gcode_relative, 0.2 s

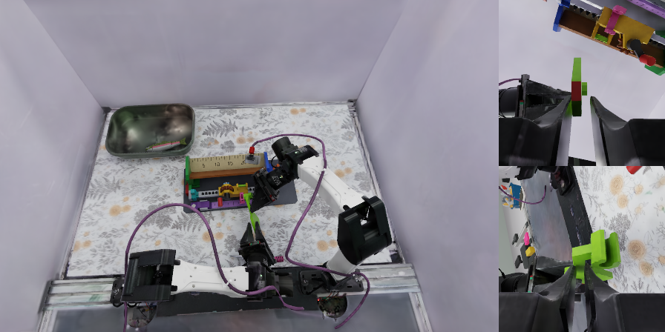R 208 -55 179, -29 83 -48, 55 -26 -79, 11. L 150 -57 149, 89 -9 -45, -9 93 -36, 20. Camera -81 -27 966, 48 -3 -88, -4 -100 1

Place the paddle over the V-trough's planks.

T1 G91 G1 X0.0 Y0.0 Z0.0 A0.0 B0.0 C0.0 S0.0
T2 G91 G1 X4.7 Y-0.1 Z-2.0 A0.0 B0.0 C0.0 S19.2
